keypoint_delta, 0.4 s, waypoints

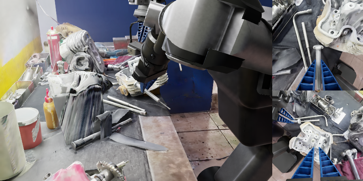R 21 233 1020, -28 90 -34, -76 0 65, 11. L 29 359 827, -24 87 43, 77 -11 64, 12. Camera 432, 0 40 92, 100 0 0

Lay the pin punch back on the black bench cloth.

R500500500497500503503500497 L501519511498513471516509486
